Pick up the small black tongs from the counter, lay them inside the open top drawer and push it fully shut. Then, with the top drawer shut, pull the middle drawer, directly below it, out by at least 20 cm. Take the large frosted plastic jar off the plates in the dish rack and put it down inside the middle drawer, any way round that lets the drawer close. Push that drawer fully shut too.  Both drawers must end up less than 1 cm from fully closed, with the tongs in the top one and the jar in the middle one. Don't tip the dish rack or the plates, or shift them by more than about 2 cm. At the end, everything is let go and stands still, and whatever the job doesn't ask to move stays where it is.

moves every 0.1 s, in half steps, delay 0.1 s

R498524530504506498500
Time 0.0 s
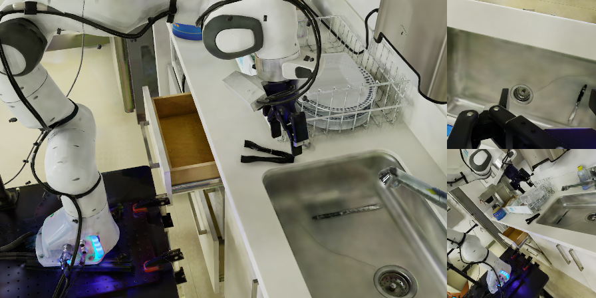C542 R534694469513597481461523589089e405630487

R496546561506512499500
R495578605510522497500
R493598635513526495500
R491612648515530494500
R489616649517532493500
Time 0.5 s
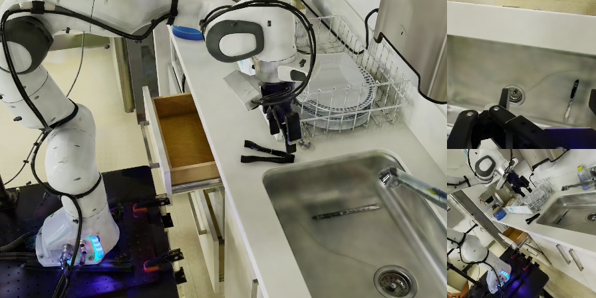C542 R534705483512598483470520593089e406630488

R488614647517534493500
R487614645517534493500
R488612647517534493500
R488612647517534493500
R490612646515532494500
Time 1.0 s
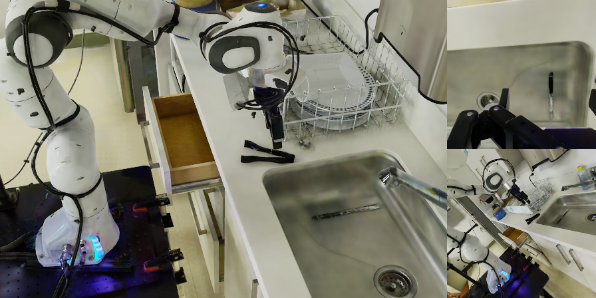C542 R532728515513599491492511599089e412630492

R489614644515530494500
R491614643513528495500
R492614645514528497500
R494600628512524498500
R497588608510520497500
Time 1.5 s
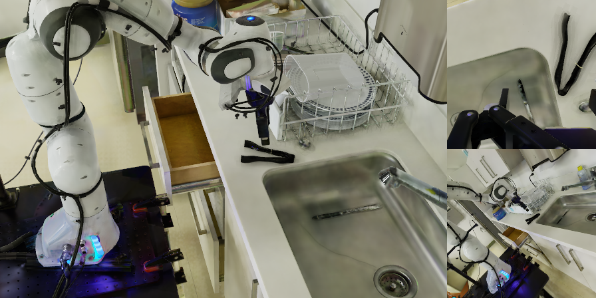C542 R529747540515599496507503600089e422631498

R504554566505512497500
R509526534502508499500
R514504513
R514494506
R511494503
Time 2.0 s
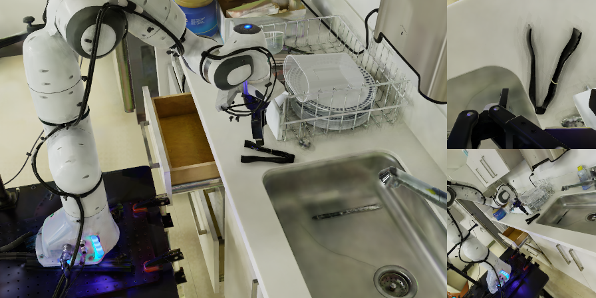C542 R528757551514599498513500599089e430633501

R507496501
R504498500
hold
hold
hold
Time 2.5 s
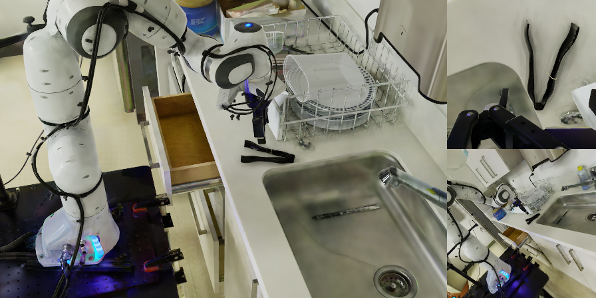C542 R529756551515599498514500599089e430633502

hold
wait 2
R500528504500500500490
R502558508500500500490
R502586512500500500493
R505604518
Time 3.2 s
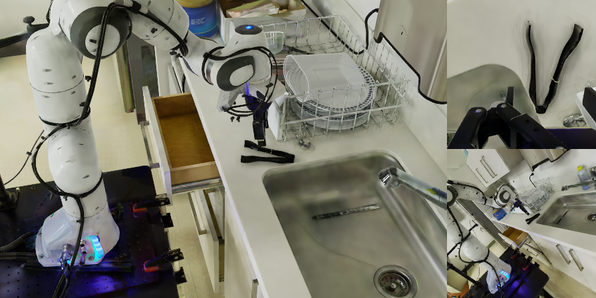C542 R529760551515599497514501599078e433634502

R504594516
R504578512
R505556509
R507544505
R507526505
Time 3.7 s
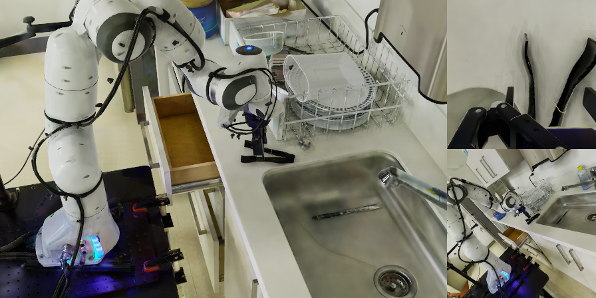C542 R529776552513599496514502599079e443638506

R507514505
R506504508
R506498506
R503498505
hold
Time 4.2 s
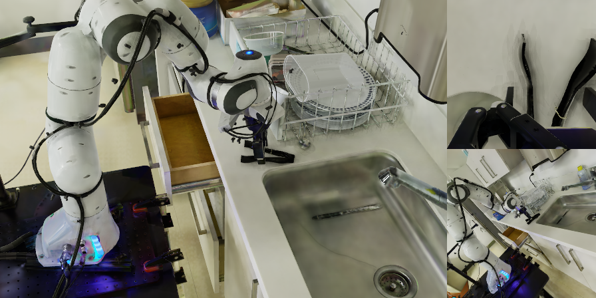C542 R530778553515599497514501599079e445639506

hold
hold
R496502497
R496502497
R496502497
R496502497
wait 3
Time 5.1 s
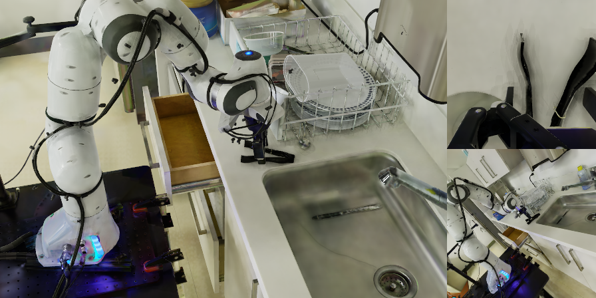C542 R530778553515599498514500599079e445639507

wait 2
R500498500500502500460
R500498500500500500460
R500498500500500500460
R500498500500500500460
R500498500500500500460
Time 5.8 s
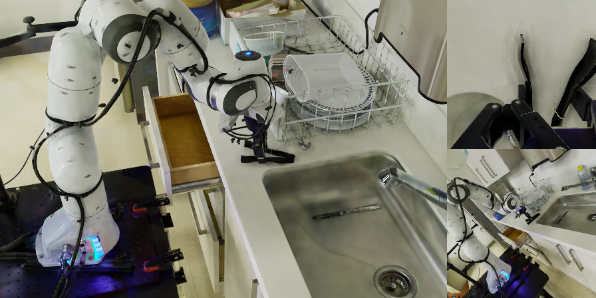C542 R530778553515599498514500599054e445639507

R500498500500500500460
R500498500500500500460
R500498500500500500460
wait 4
R484470495
R467444493
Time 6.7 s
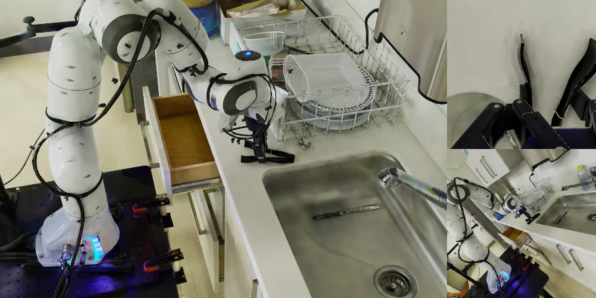C542 R530778553515599498514500599053e443638506

R427414503500496504490
R387396513498490510490
R352412541498480517490
R333434560498472522490
R327462575497468524490
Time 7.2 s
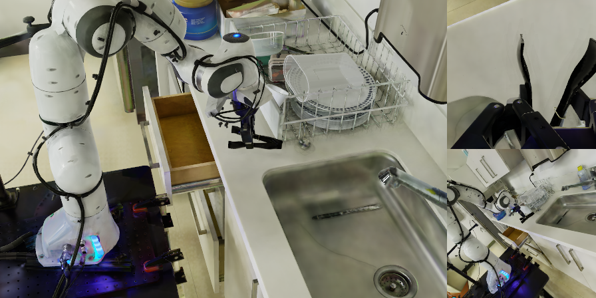C542 R517765557512599499510500599053e432634504

R330480580498466526490
R336490583497466529490
R340492586498466530490
R345496592499468532490
R349498599498470535490
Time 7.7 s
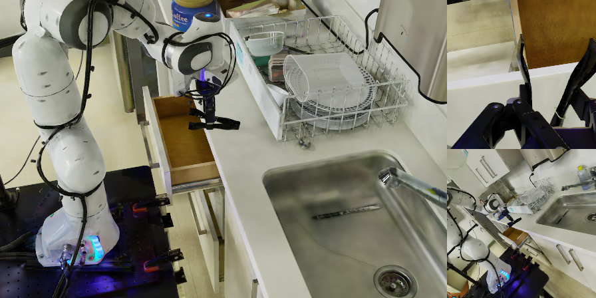C542 R484763576495600497489502599053e421632505

R357506611498474538490
R364514623496478543490
R372530634494484548490
R379542642492490552490
R394548636492496552490
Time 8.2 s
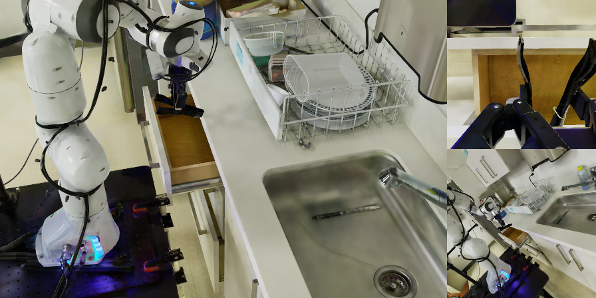C542 R460764592478597493476502597053e424634511

R408548629490500549490
R439534594493502538490
R463518563495502525490
R480504538498502517490
R485492524499502512490
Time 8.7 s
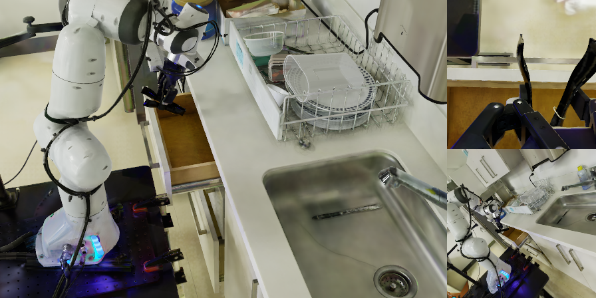C542 R448772608460591489474501597053e438642524

R487488518498502510490
R485488515498502510490
R489492513499502507490
R492498511
R496502505
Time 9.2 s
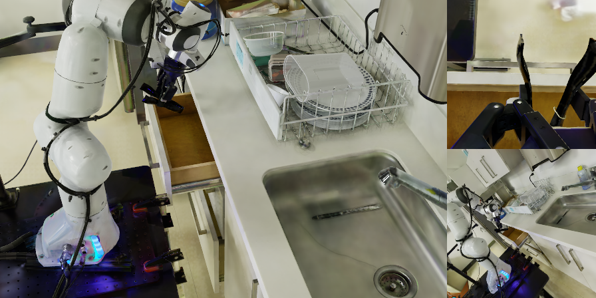C542 R447770610457589489475500597053e439643525

hold
hold
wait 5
R513524502
R525552505501500502490
R539580509500500500490
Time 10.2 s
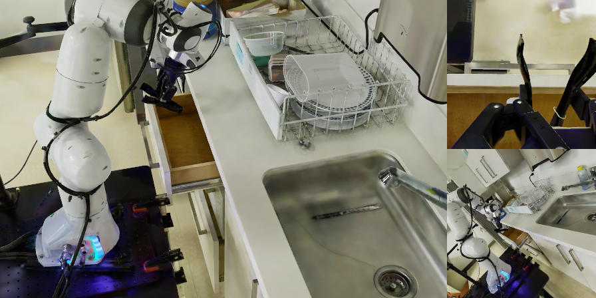C542 R446772610455589488476500597053e441645527

R553602515503498496490
R569608519506496481490
R579606524511496465490
R577592525513494448490
R569576522514496438490
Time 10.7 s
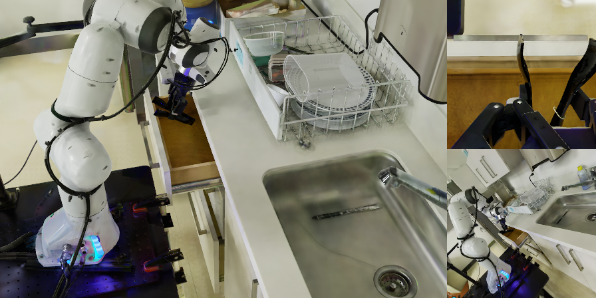C542 R457787612462592492477500597053e447650532

R554564516515496431490
R546556509516496428490
R530568502517494434490
R517578498515494444490
R504590495512494464490
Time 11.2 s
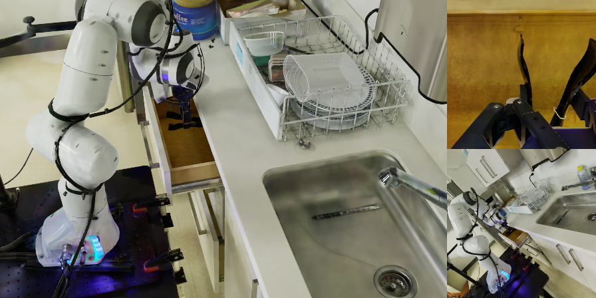C542 R468802616507600500477501597053e440654541

R498600496507496480490
R499590498504496491490
R505576502504494495490
R508548507504494495490
R507524510504494495490
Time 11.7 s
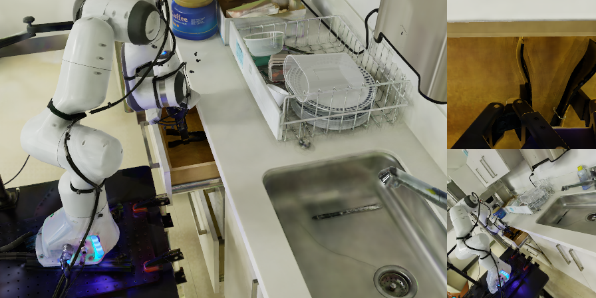C542 R467817614513599502478501598053e437660549

R504510512502492495490
R501502511502492495490
R500500509503492496490
R500502504503492496490
R499504503503494496490
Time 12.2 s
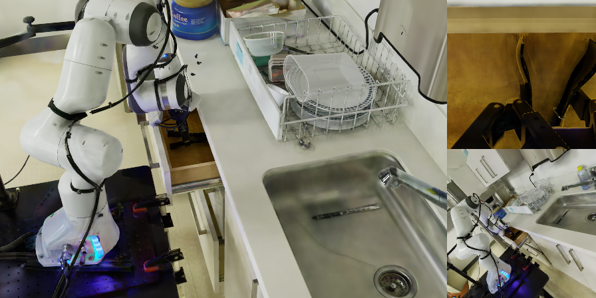C542 R468818616514599503477501597053e437662551

hold
R497504499
hold
hold
R501498497
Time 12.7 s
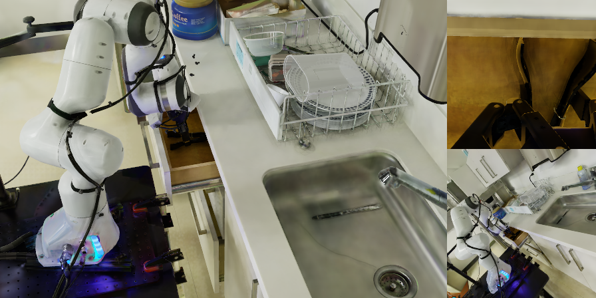C542 R468818616515599504475500597053e436663552

R501498497
R498498496
R498498496
R498498496500500500514
R498498496500500500514
R499498498500500500514
R499496498500500500507
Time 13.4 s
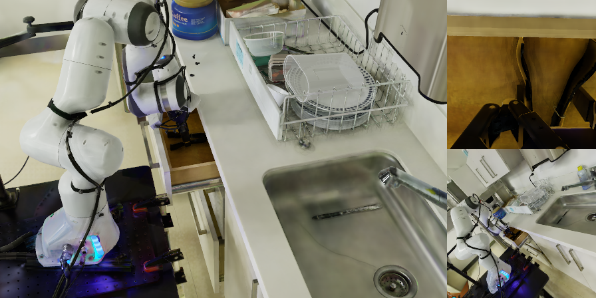C542 R468819616515599504475500597067e436662552

hold
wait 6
R496462497
R491428496
R481382494
R471346488496498500500
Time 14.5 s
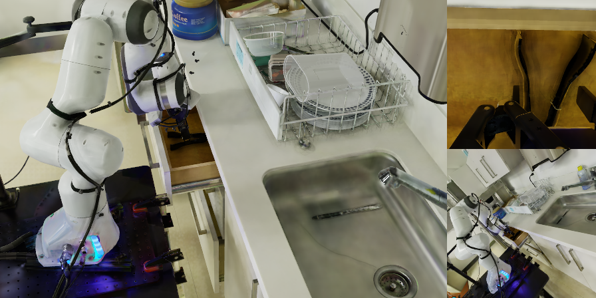C542 R468814617516599506475499597067e435659549

R450338495492484498500
R434342499489468492500
R418378508484452488500
R409410517483440484500
R407436525482434480500
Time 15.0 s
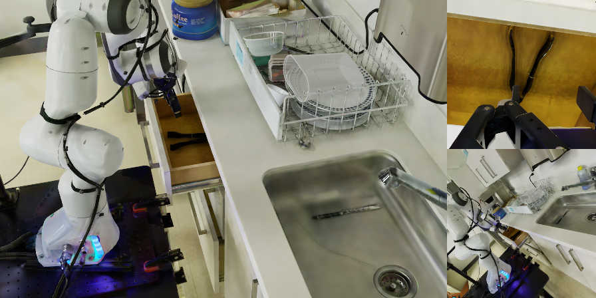C542 R456785620522597506457504590067e426644534

R411448532482432480500
R417460536481432476500
R423466539480432475500
R428482543476432472500
R430498547474434469500
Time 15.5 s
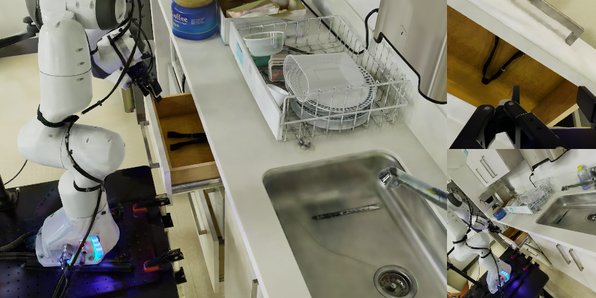C542 R440778625532594508428518567067e419641531

R432520548472438465500
R433542552471440463500
R432560555470440461500
R432568559469440460500
R434578558469442460500
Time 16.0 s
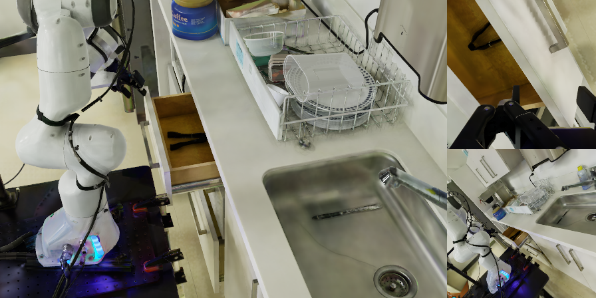C542 R427780630549586511416544531067e412645537

R435586560468444458500
R453620552469450460500
R469650548469454460500
R498672542472464465500
R519682540477474469500
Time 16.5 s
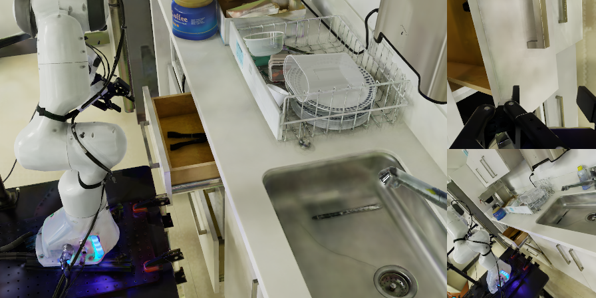C542 R417799634566573518427567493067e404659552

R532654539484484479500
R535626540490492485500
R528582539495496491500
R520552537497498495500
R515534533
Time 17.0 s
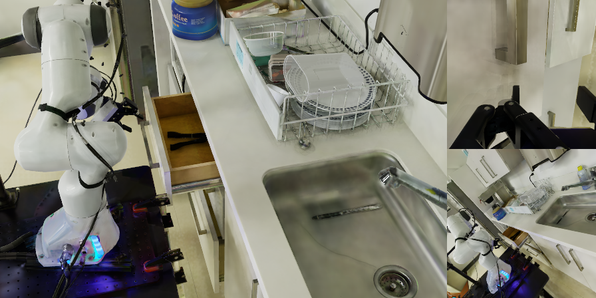C542 R424818637570569518433573484067e402674563

R517524527
R521520523
R524520519
R536522521
R553522526
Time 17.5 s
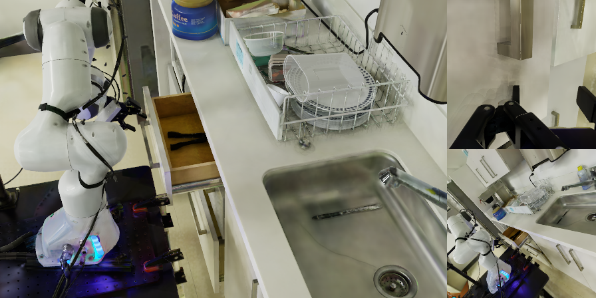C542 R426818639571568519434574485067e402676564

R581522532
R602522538
R624522545
R638522546
R644522548
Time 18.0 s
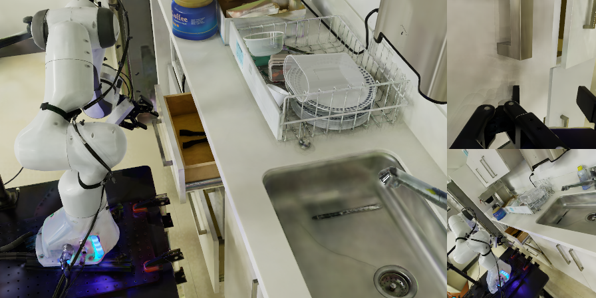C542 R441818643571568519434573485067e408677565

R644522548
R628522545
R615522541
R590524536
R569524531
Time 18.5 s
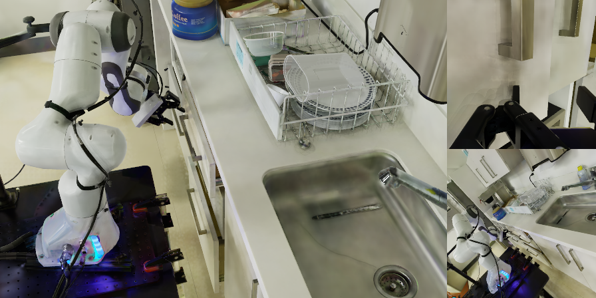C542 R463818648571568518434573485067e417680566

R549526528
R538526525
R530526522
R527526522
R524524519
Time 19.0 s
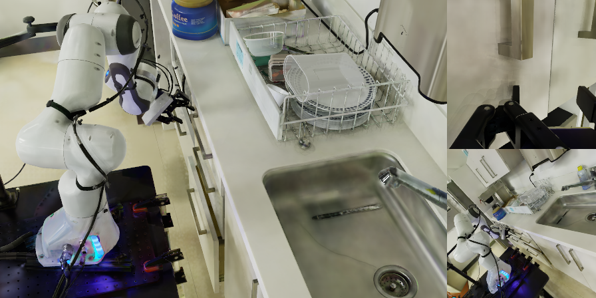C542 R469818650571568518434574485067e420682567

R521524518
R518524517
R516524517
R516524517
R515524515
